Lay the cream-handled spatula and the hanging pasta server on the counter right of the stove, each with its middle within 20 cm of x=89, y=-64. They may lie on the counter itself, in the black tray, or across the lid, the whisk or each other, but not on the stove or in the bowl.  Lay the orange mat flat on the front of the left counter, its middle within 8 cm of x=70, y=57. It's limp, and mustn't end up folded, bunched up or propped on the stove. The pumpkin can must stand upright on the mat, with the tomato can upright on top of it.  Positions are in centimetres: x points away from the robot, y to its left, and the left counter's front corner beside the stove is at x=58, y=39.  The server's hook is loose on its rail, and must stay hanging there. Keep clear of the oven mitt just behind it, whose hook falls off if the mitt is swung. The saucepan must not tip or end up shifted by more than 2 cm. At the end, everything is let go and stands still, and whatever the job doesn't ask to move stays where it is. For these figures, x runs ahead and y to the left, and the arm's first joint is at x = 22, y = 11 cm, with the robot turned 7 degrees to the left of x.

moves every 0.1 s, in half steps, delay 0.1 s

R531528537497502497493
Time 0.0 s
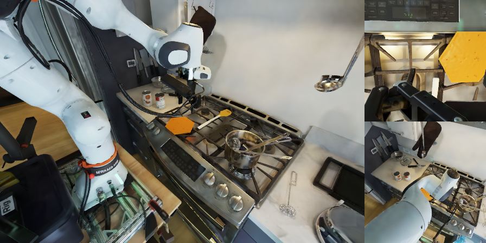C536 R503595403496599512435488575089e411486339

R562556573493502495493
R592584608492504493486
R609600629488506493492
R618612639487506495483
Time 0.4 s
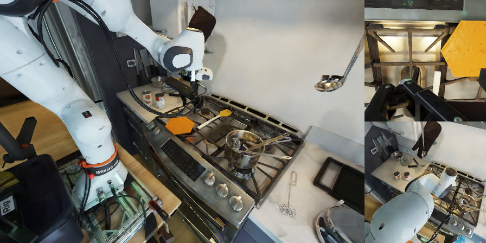C536 R511602413501600510434493575073e421486348

R621616643489506496489
R607626622491506496492
R592634601493506497500
R566618568496506499500
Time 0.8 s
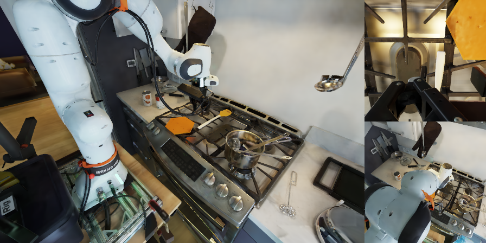C536 R523617428503600504435499576062e437490367

R545598545
R528556528
R518522520
R511500517
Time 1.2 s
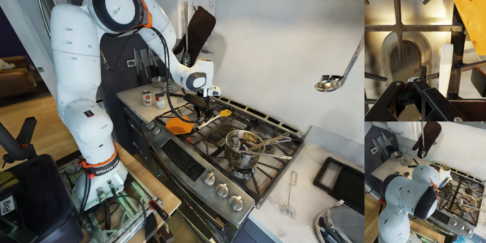C536 R529632433504600501436501577063e447497379

R507490515
R506490513
R503494510
R500498504
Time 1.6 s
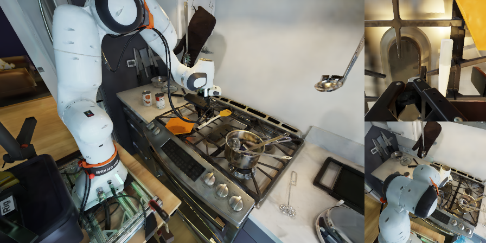C536 R530632435504600502437501577063e448498379

hold
hold
hold
hold
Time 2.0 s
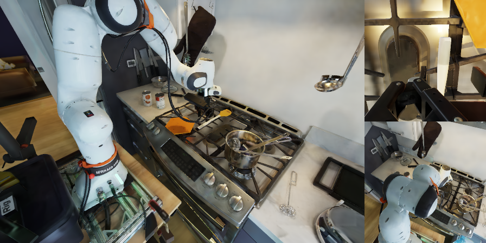C536 R530632435504600503437500578063e448498379

hold
hold
hold
R500524500500500500478
R499548502500502500478
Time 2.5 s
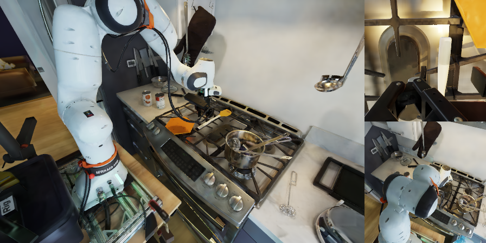C536 R530632435504600503437500578060e449498380

R501566503500502500480
R501578503500500500490
R504570501
R506558502
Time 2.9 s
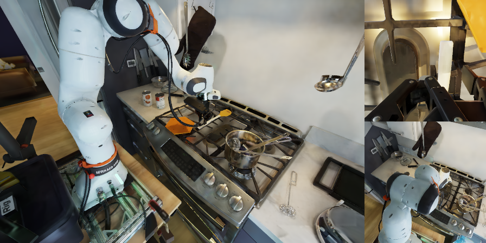C536 R530640436504600503438500579040e451501382

R506542502
R507530503
R509516504
R509508504
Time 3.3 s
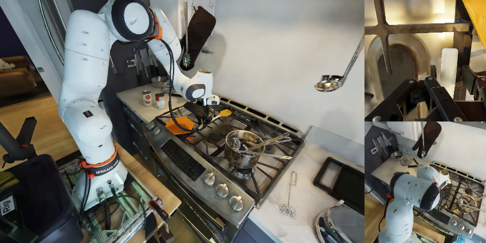C536 R529646435504600503439500579040e454503385

R507508503500498500460
R507508503500498500460
R506510502498498499463
R504512500498498499473
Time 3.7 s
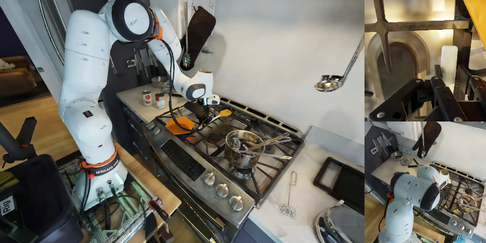C536 R530645436504600504438499579019e454503385

R503512497498498499482
R503512497498498499482
R503512497498498499483
R503512497
R503512497
R503512497
R503512497
R503478497
R503444497
R501418496
R500394496
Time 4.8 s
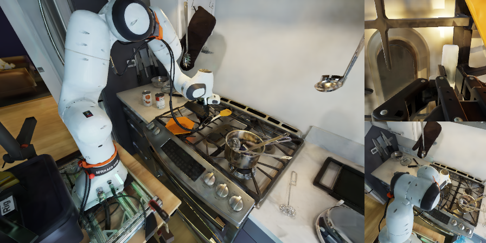C536 R531644437504600504438499579018e454503384

R497396492
R492408488
R490434488
R488458487
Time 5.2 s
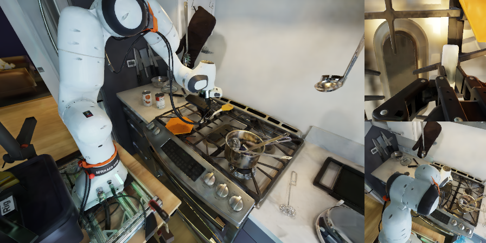C536 R532633438504600506438498578018e450499381

R489472485
R489478485494500500490
R489478485494500500490
R489478485
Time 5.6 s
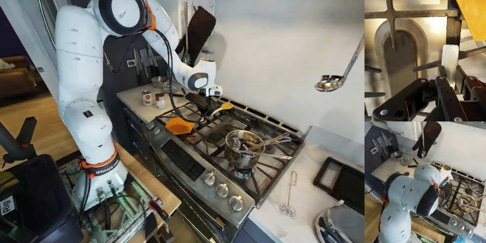C536 R532632438504600505438498578018e449499380

R492478488
R492480493
R491488495
R493496495
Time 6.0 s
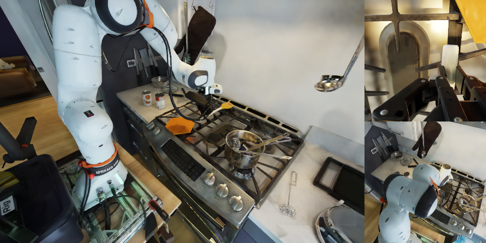C536 R531629436504600503437500578018e448497379

R497502497
R501504498
R502504501
R503502503
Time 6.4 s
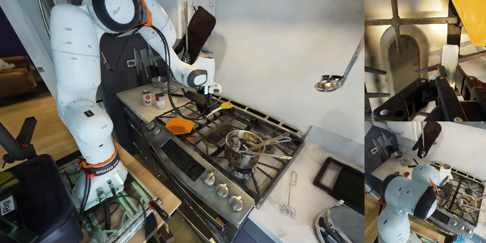C536 R530629436504600503438500578018e447497378

R503502503
R503502503
R505502504
R505502504
R505502504
R503502503
R498468454
R493432407503498499490
R484400361503496497490
R472376331503494497490
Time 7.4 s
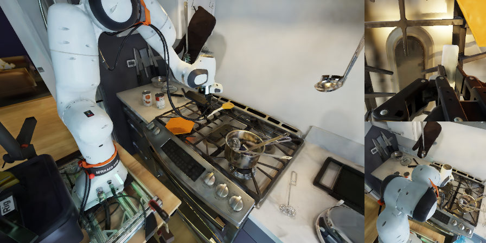C536 R531626431505600503438501579018e445495375

R464368319504494500490
R460372318504494500490
R468384319506492500490
R479398319506492500490
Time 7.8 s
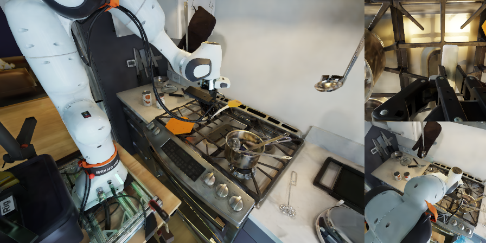C536 R532606402507600503438502579018e432487356

R496414319504492500490
R510424317504494501490
R528438320502494501490
R540448323502494501490
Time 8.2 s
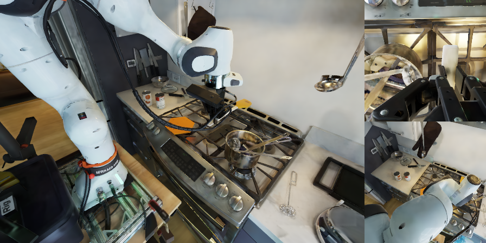C536 R534594374507600505438501578018e422486344

R558454325502494501490
R572460328499494502490
R589468333499494502490
R607476337499494504490
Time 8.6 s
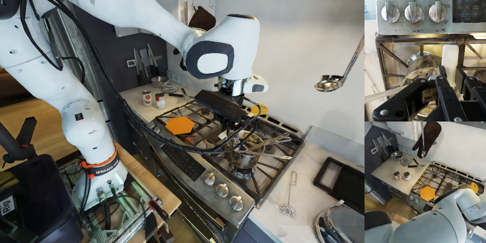C536 R542588346509599505438501578018e423486341

R624488348500494504490
R639498354500494506490
R655510362498494506490
R666518367498494506490
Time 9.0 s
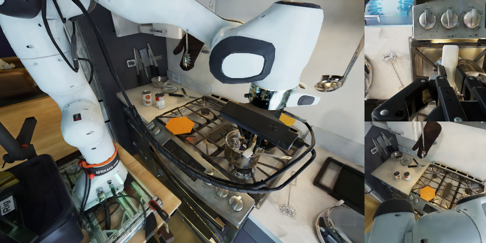C536 R555585325509599506438501578018e436488345

R677528373498494506490
R683534375498492506490
R681560385499492504490
R678584399501490503490
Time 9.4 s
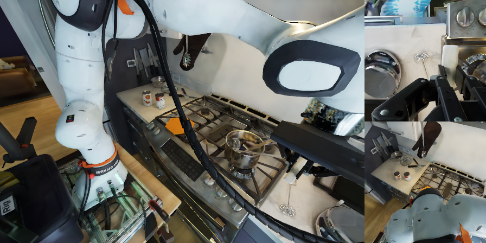C536 R578587303508600504439502579018e464502350

R651626429504490500490
R628658457507490498490
R594680489510492497490
R571686510508492495490
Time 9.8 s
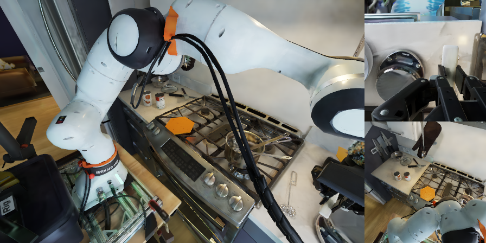C536 R594607293506600504438501578018e483520345

R557686524509494493490
R547682529510494491490
R539662526511494489490
R536646518511496489490
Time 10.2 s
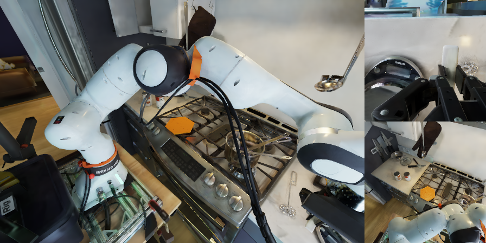C536 R599635296506600505437500577018e491534344

R531612510508496490490
R528586506508496490490
R526564504508496490490
R524552505510496491490
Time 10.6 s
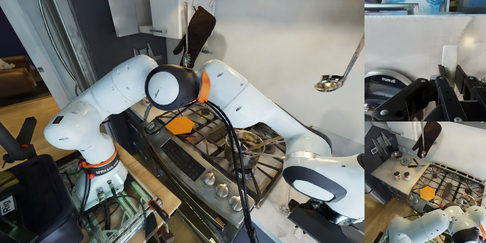C536 R599650297507600505436501577018e494541343

R522534504509498493490
R519524505509498493490
R518516505507498494490
R517514506507498494490
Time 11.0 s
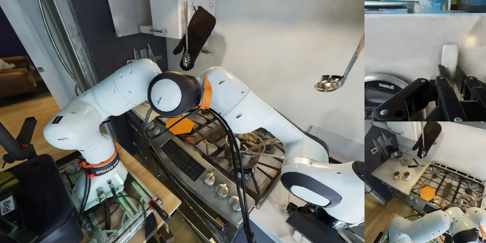C536 R600654297508600506436501577018e495544342

R517512506507498494490
R515512506507498494490
R513510505507498494490
R510506502506498496490
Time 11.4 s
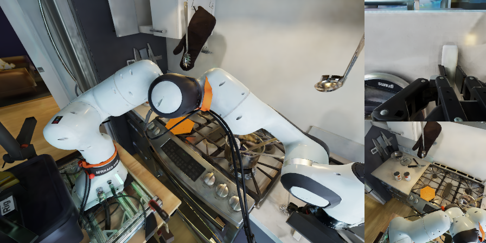C536 R601655297509599507436500577018e495545341

R506502500
hold
hold
R499502504
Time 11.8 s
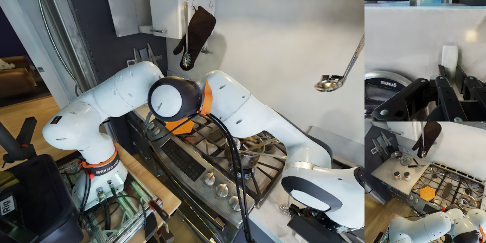C536 R603655297511599509436500577018e495546340

R497502503
R497502503
R497502503
R497502503
R497502503
R497502503
R497502503499500502514
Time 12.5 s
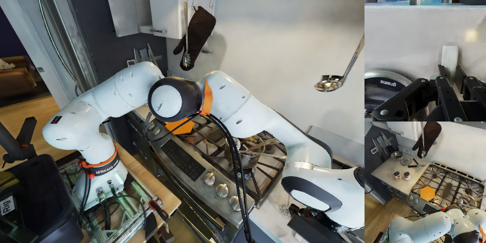C536 R603655297511599509436500577018e495546340

R497502503499500502513
R497502503499500502513
R497498501500500500505
R495454496
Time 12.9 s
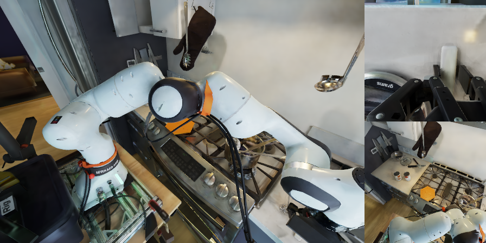C536 R603656298510599509435499576031e495546340

R490414492
R468368483500500500506
R441334475499500502506
R403320478499500504512
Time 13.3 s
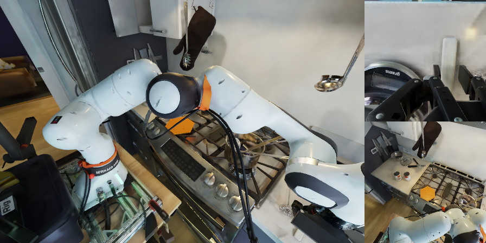C536 R604647297512599510436500576033e494542340

R373318486499500504507
R350336528499500504508
R336356566
R328382608500498504500
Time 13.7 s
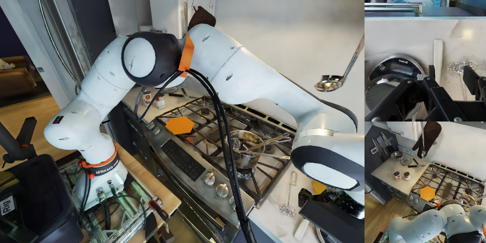C536 R593622293513599509436502577044e484522344

R325400632
R327418646
R326430652
R326448658502502501507
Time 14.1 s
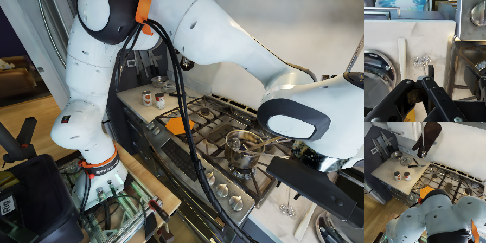C536 R575607311510599508435500576045e465502351

R329462662503502499507
R332478665503502497511
R338488667502502494506
R343494671502502494510
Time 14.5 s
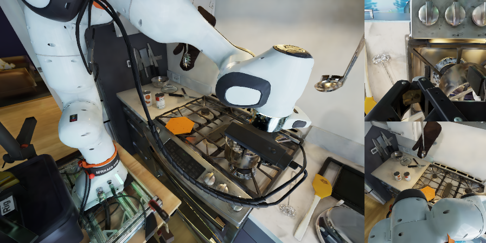C536 R552602337507599508435498576058e440489349

R347496671501500492506
R350494668501500492511
R352494664501500492506
R355496661501500492509
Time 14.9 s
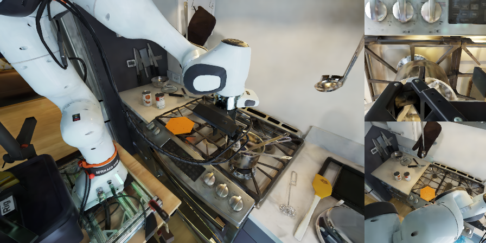C536 R535602361507599509435498576069e423486344

R361498657501500492505
R368500655501498492510
R373502653501496492505
R380504653501494492513
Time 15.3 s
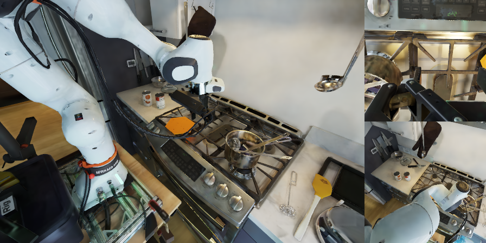C536 R516602387507599510434498575078e411486341

R383506655503492493509
R388508659505490491507
R394510661507488494500
R398512662507486494500
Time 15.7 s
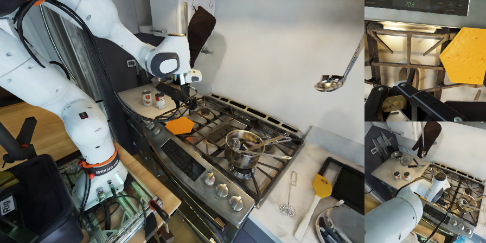C536 R497603415510599511428499569089e408486341

R403514664508484495500
R411518667508480497500
R417520672508478497500
R424522677508476497500
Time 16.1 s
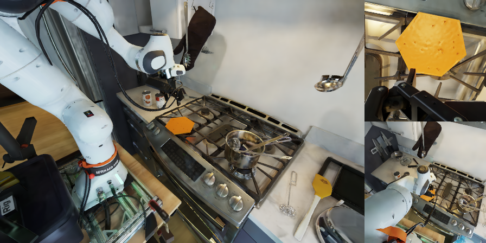C536 R481604439511598515420499561089e410486347

R428526682508474497500
R429528685507472498500
R431528686507470498500
R433528686508468497500
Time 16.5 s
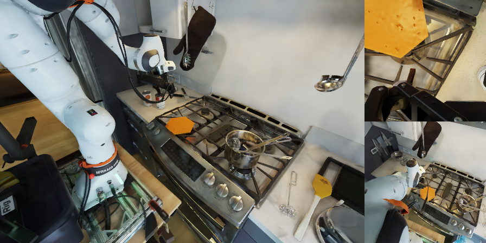C536 R469606465509597521412498548089e418486359

R435528687507468494500
R435528687507468494500
R434528689507468494500
R442544679507472494500
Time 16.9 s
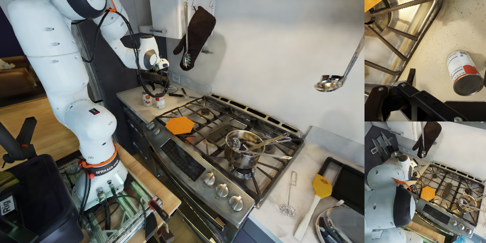C536 R457609490507597525405499531089e425490375

R453562668507476494500
R476574626506484496500
R492578589503492497500
R506556552
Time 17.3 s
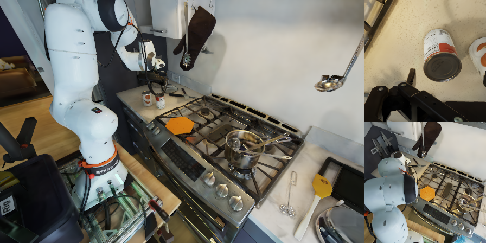C536 R450618509504596528402498521089e431497389

R512530530
R511506517502500494500
R509494510502500494500
R506492507502500494500
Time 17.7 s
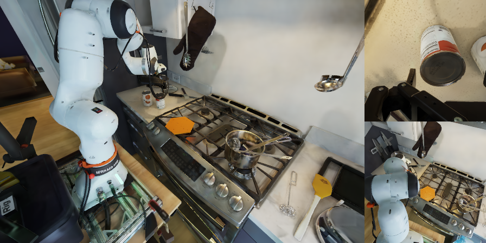C536 R451622513504596528402498521089e434501395

R506494502502500494500
R504496500
hold
hold
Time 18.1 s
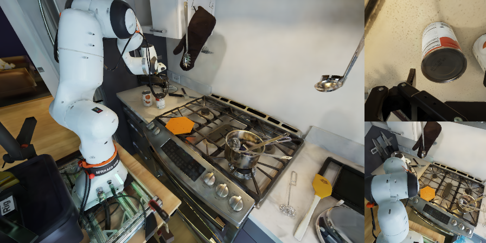C536 R451622513506596528402500521089e434501395

hold
R500498496
R500498496
R498498495
R498500495
R498500495
R498500495
R500498496
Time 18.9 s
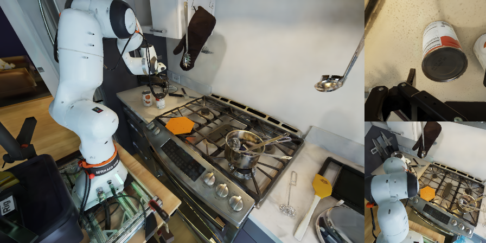C536 R451622513506596529402500521089e434501395

hold
hold
hold
hold
